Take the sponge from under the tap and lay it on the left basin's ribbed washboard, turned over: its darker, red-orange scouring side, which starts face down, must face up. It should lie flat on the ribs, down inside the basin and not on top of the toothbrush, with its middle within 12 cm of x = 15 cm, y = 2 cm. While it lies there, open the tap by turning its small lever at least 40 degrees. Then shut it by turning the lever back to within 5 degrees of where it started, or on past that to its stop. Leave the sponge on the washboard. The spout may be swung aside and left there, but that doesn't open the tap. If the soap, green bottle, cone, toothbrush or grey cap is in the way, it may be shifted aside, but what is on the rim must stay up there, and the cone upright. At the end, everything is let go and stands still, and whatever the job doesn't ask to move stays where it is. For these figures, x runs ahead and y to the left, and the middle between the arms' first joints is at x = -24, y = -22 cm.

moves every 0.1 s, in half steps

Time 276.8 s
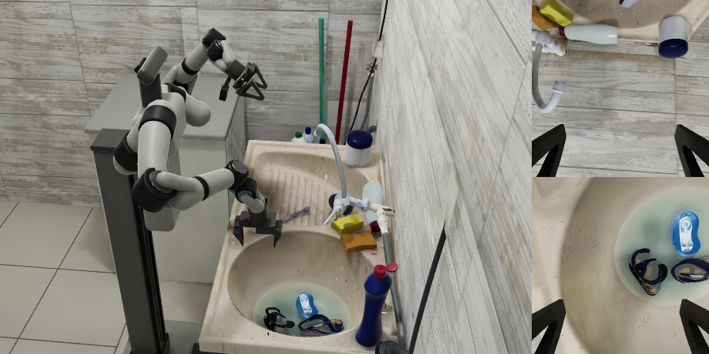C533 R491775583501600501600499491089e432688532 L497704689577562489511504599089e417725736

R508500501498492496500
R512500501493484495500
R527500505487464487500
R543498505480450482500
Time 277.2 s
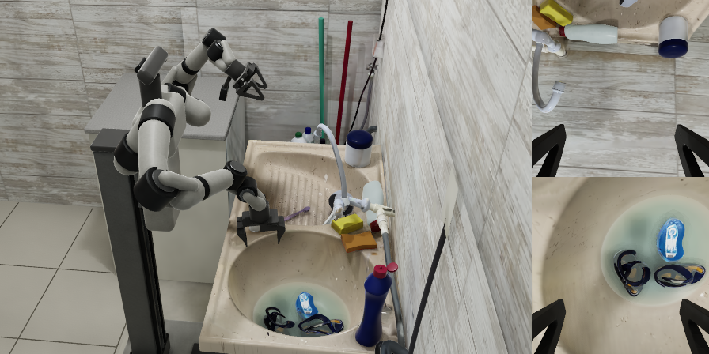C533 R495775584509600497599491510089e434687533 L497704689577562489511504599089e417725736

R551496508478444480500e522472520
R553494510478442478500e522470520
R563486509477440474500
R565486509477442474500
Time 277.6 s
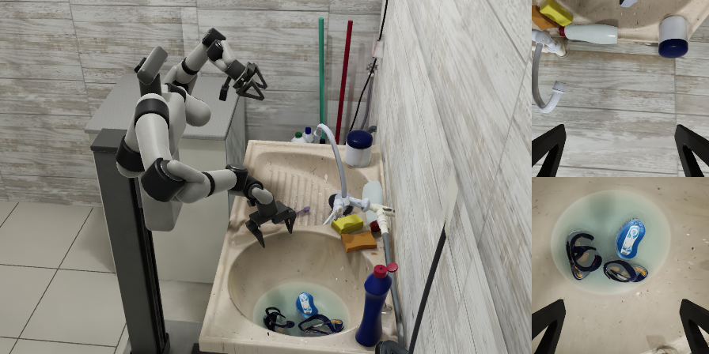C533 R506773588528596490583481552089e438683537 L497704689577562489511504599089e417725736

R555496508477442476500
R553498510477440476500
R555496508477442476500
R555496508477442476500
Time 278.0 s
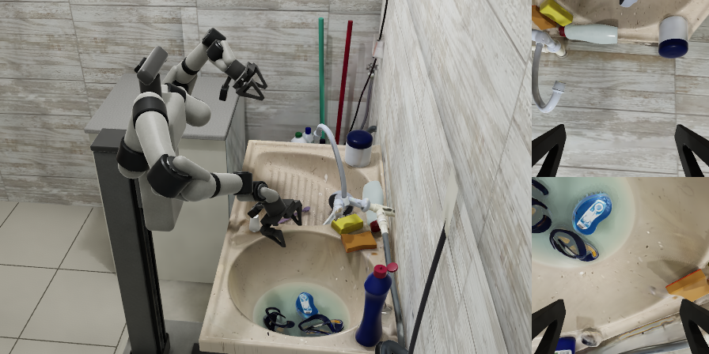C533 R518773591548587493549479585089e441682539 L497704689577562489511504599089e417725736

R553496510478442478500
R553496510478442478500
R553494510477442476500
R549496509478444478500
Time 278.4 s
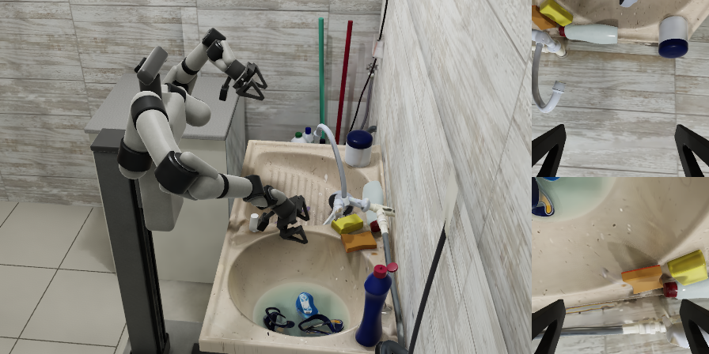C533 R529771595563578505506488599089e445682541 L497704689577562489511504599089e417725736

R541500508480452482500
R535498506484462484500
R520502502489474491500
R512504497491484495500
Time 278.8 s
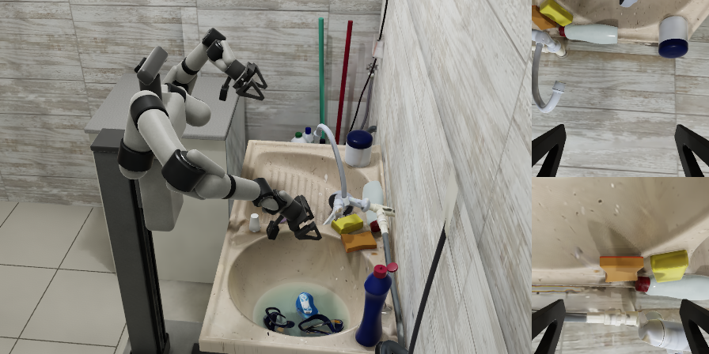C533 R535771597568572515481497598089e448682543 L497704689577562489511504599089e417725736

R507502493494494497500
R501504492
R499504490
R499502490
R501502490
R501502490
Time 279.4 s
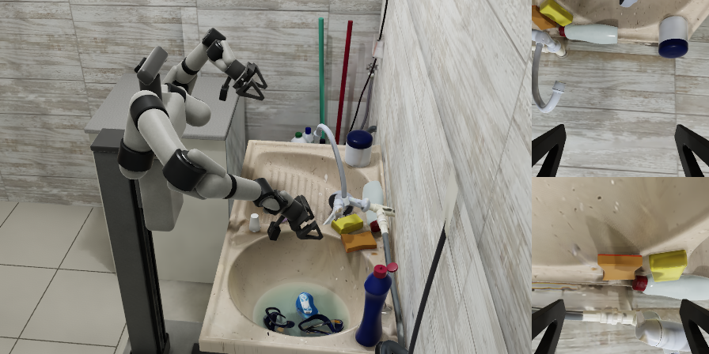C533 R536771597568572516480498598089e449682544 L497704689577562489511504599089e417725736

R501502492
R500502496
hold
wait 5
R517514510503500488493
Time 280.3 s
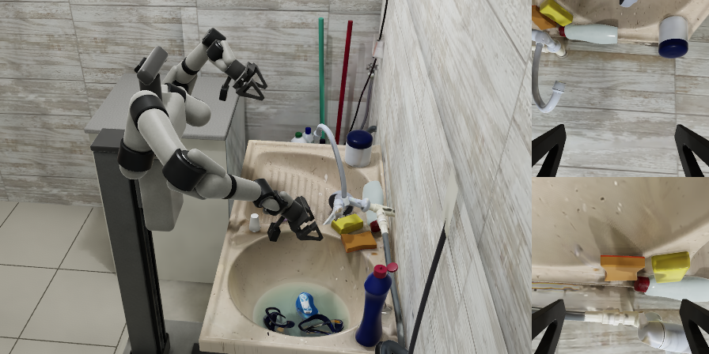C533 R537770597570570515480500598087e449684544 L497704689577562489511504599089e417725736

R532528521506500477493
R548556533508502467500
R558576536512502458500
R556574530511502469500
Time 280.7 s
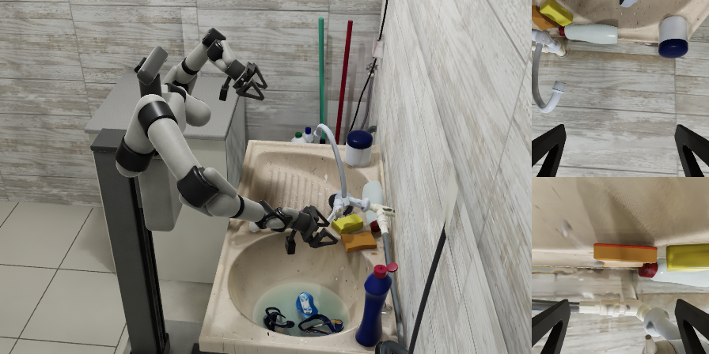C533 R548780600586549516481501598082e456697547 L497704689577562489511504599089e417725736

R553564524508502481500
R552532518507500489500
R546518517506498495500
R534516514
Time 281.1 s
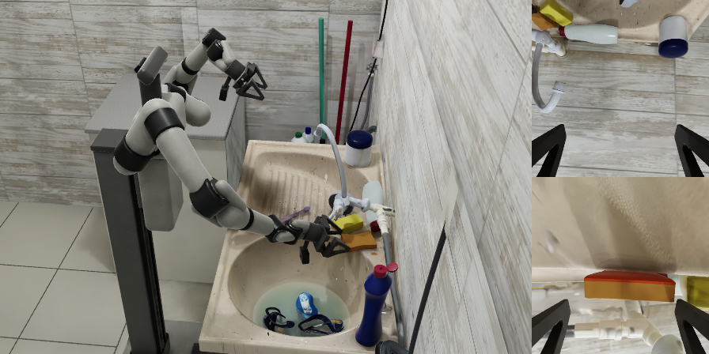C533 R559786601590542515483501599082e462709553 L497704689577562489511504599089e417725736

R527518511
R515518510
R513510505
R507506505
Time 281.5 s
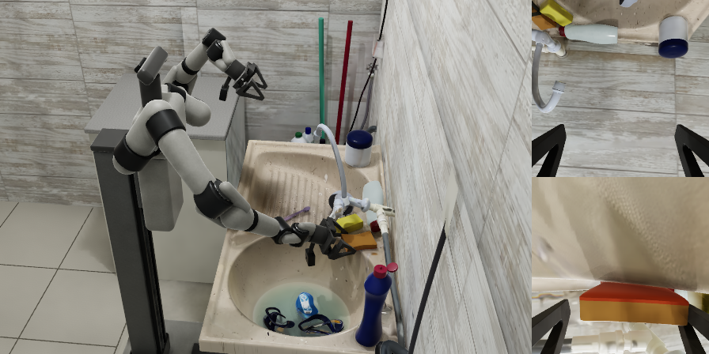C533 R563788601590542515483501598082e463712556 L497704689577562489511504599089e417725736

R501504506
R499504508
R499502508
R499502508
R499502508
R499502506
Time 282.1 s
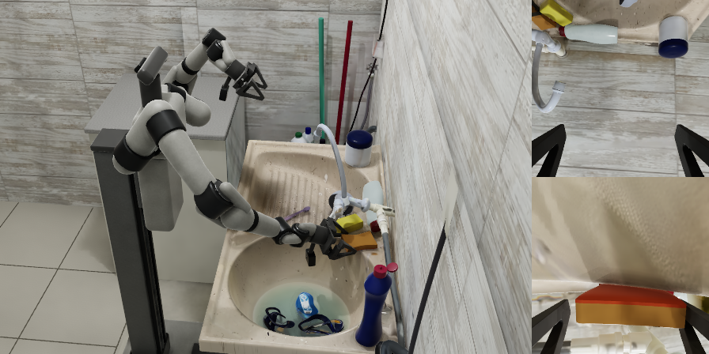C533 R563789601589542516482500598082e464712556 L497704689577562489511504599089e417725736

hold
hold
hold
hold
R498500500500500500466
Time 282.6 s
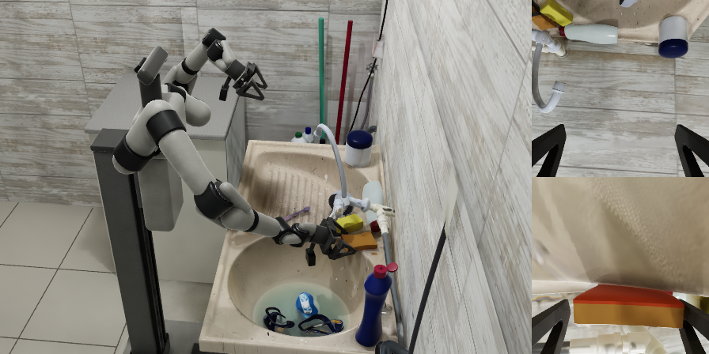C533 R563789602589542516482500598075e464712556 L497704689577562489511504599089e417725736

R500500500500500500466
R500500500500500500481
R500500500500500500492
R500500500500500500492
R500500500500500500492
R489494495 L502506496494498505500
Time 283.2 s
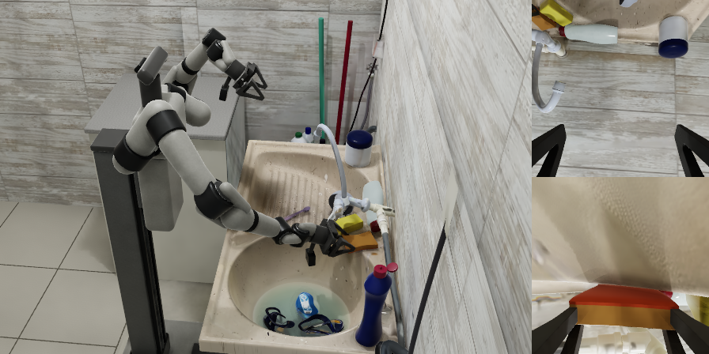C533 R563789602589542517482500598057e463712556 L497703689577562489510505599089e417725736

R479486488 L503514492489498509500
R447482474502496502490 L508530479478496521500
R423478454504492502490 L510542467469496530500e490486505
R412474445506490501490 L512550460465496534500e491484507
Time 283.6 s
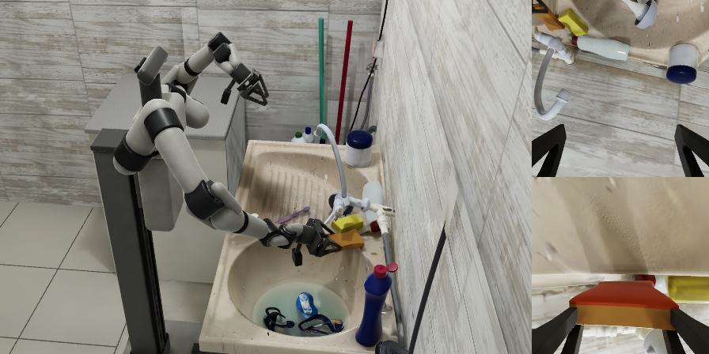C533 R550786600587543524476495597057e457707549 L499709684568571481504522597089e416724737

R410472450510490503490 L514552464464494534500
R418464465519490508490 L512550464464494534500
R427460474528492513490 L512548462464494534500
R442452486539496522490 L512548462464494534500
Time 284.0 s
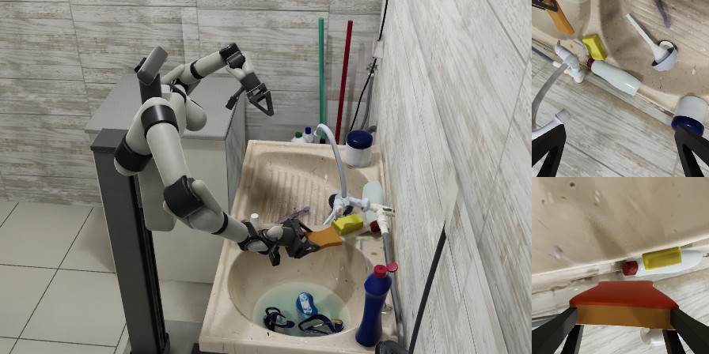C533 R533780596581544539469476592057e447698540 L502719678552578465491546588089e416723738

R449448496547498527490 L512548462462494534500
R463440508556500532490 L512546462462494534500
R473434513560502536490 L512546464462494534500
R474436519560502538490 L512544464464492534500
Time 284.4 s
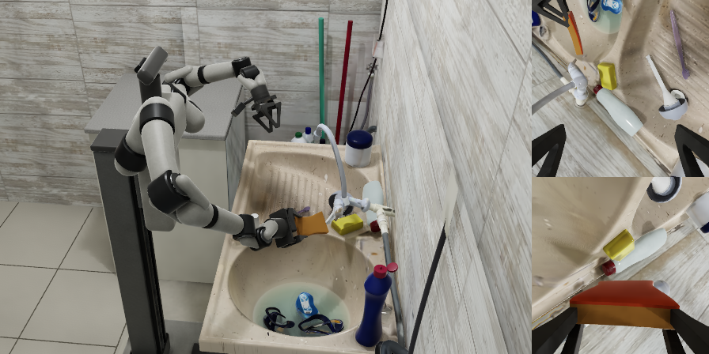C533 R525769599568543559479434573057e439692536 L505729670535577446473563572089e418722739

R472442523561502540490 L514544464464492534500e517508504
R477452529557502544490 L514544464463494532500e521510504
R480460534554504548490e485512488 L516534464463492528500
R479472543548504553490e491522487 L518532466463490528500
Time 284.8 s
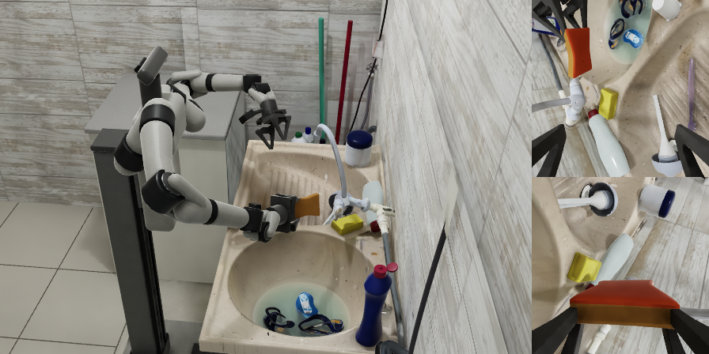C533 R521757607556535575505408539057e437691534 L507738663521566428453572552089e422723740

R473496545545504559490 L516540466464492534500
R471508549541502566490 L514544466464494534500
R484498556541502564490 L516544466464492534500
R490494557541502560490e517538504 L516544466465492534500
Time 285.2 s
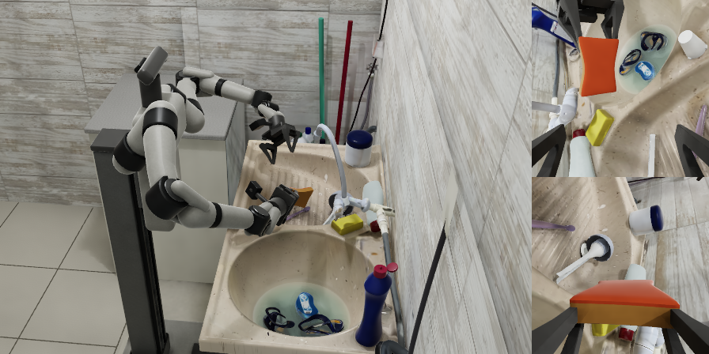C533 R516756617541532585547413510057e439696535 L511747656511548413433568529089e429718741

R484500556539500562490e515544504 L514542466467494532500
R479504551537500558490 L511534473473496525500
R483502546532500551490 L508530477478496521500
R491502531522500536490 L506520483484496516500e575430488
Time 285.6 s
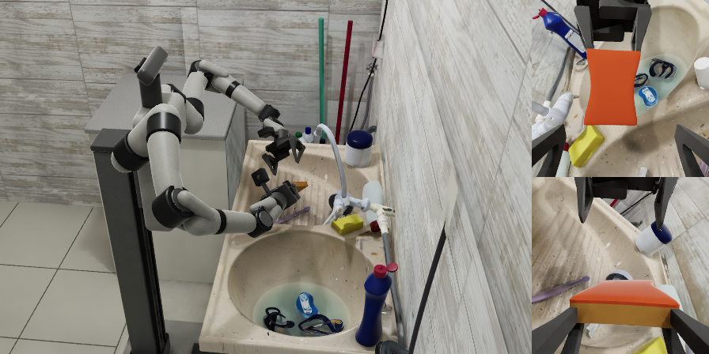C533 R513756627531524592576436491057e442703535 L513755651508532405420559513089e441710740

R494502521515500523490 L503516490491498511500e567434485
R497506506505500511490 L507490493
R496506502 L509480493497502494500
R498506500 L504498500
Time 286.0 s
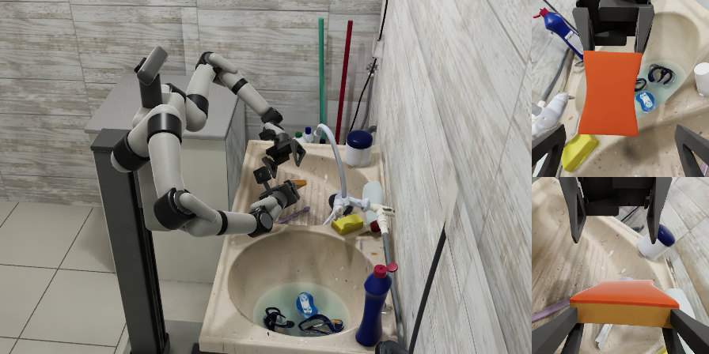C533 R513755629529522593580441488057e442704536 L513755650507530405419558512089e449703739

R498504498
R498504498
R498504498 L504496502
R500504498 L504498502
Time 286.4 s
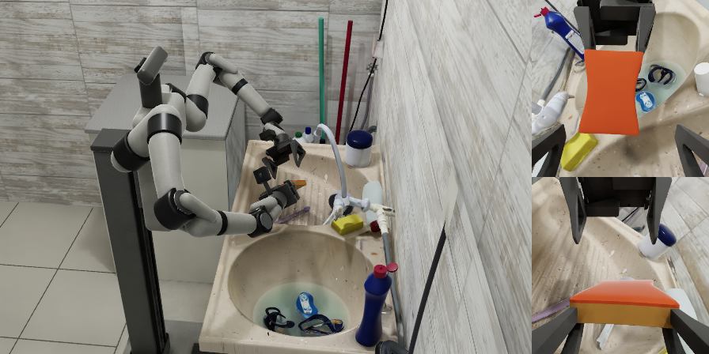C533 R513756629529522593581442489057e442704536 L513755650507530405419557512089e449703739

L502498500
hold
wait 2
L503502488502500500489
L503506474502502498489
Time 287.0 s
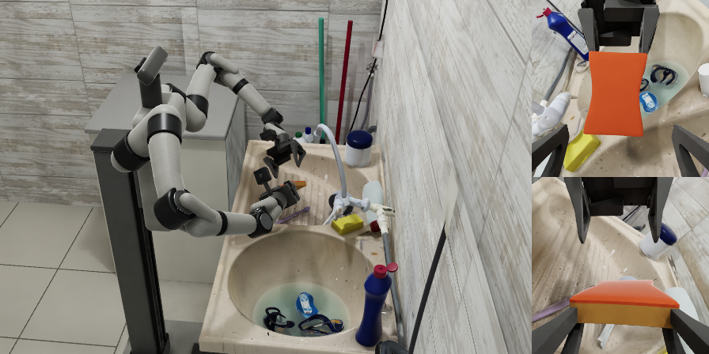C533 R513756629529522593581442489057e442704536 L514755649508529405420558511081e451702738

L505512453502504498494
L506520443502504498500e572468456
L504522443e571466452
L502520447504506498500
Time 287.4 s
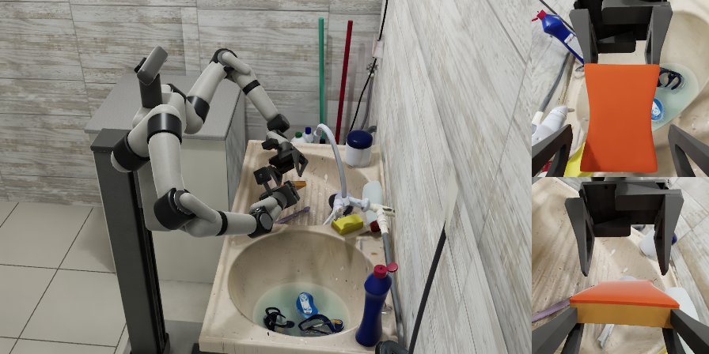C533 R513756629529522593581442489057e442704536 L516757638507529405421560513078e462696731

L502512464
L502512480e535480470
L501510492e524480477
L500504496
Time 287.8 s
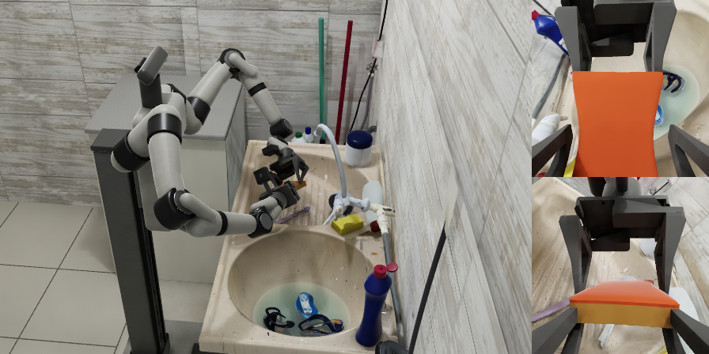C533 R513756629529522593581442489057e442704536 L516759634505530405421560514078e468694726

L502496502
L502496502
L502496500
L502496500
hold
L502498502500500498460
L500500500500500498460
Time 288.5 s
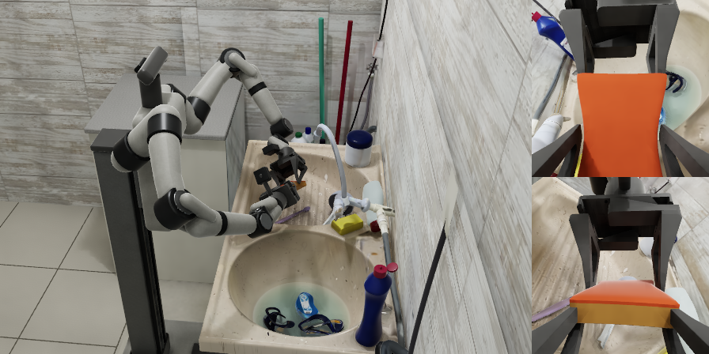C533 R513756629529522593581442489057e442704536 L516759634506530405421560514056e468694726

L500500500500500500475
L500502500500500500490
L498502500500500500490
L500502502500500500490
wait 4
R498502500500500500534
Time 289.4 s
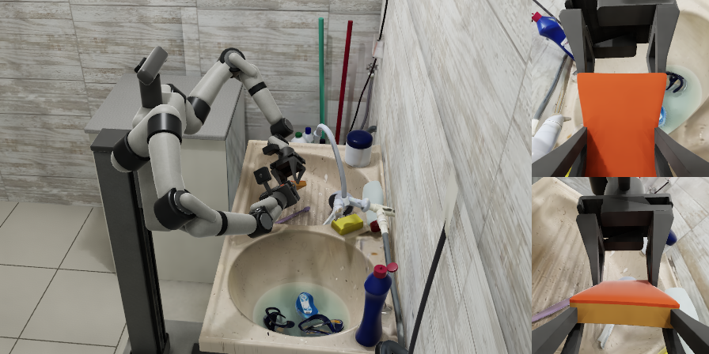C533 R513756629529522593581442489062e443704536 L516759634506530405421560514049e468694726

R498500500500500500534
R500500500500502500523
R500500500500502500505
hold
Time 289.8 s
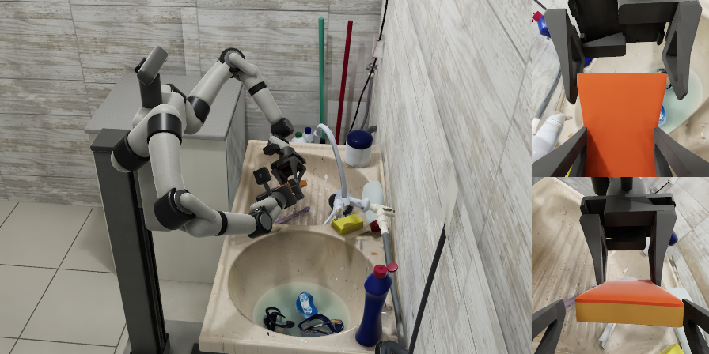C533 R513756629529522593581443489089e442704536 L517759634506530405422561514049e468694726

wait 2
R497494492 L500502522
R494494481 L503504546
R491492457 L508516578515492512490
R489490439 L510522591529486525490e477438513
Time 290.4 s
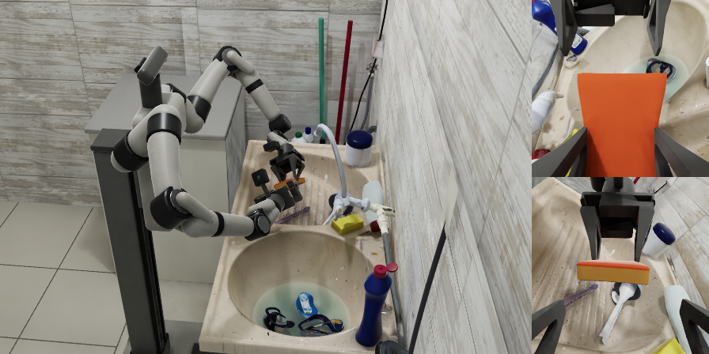C533 R511755624529521593581443488089e440702535 L516763646507536407417553515049e464691728

R509498433500502502500 L510516589534482531490e482422502
R531504434500504504500 L511516585538484530490
R541504437500506504500 L507520582540482536490
R534504440502506504500 L503528584545480539490
